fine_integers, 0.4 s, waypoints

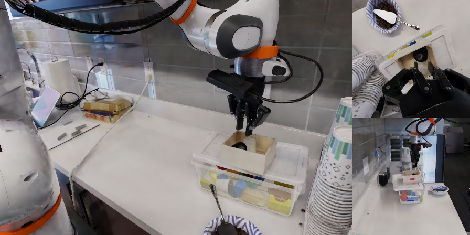R 525 -124 238, 3 8 -100, 29 95 8, 33. Camera -28 -399 552, 65 64 -41, 68 -73 -8
52486,-12435,23766,4603,30912,1313,3254

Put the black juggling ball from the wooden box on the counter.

53071,-12967,22243,2181,32331,3729,6640
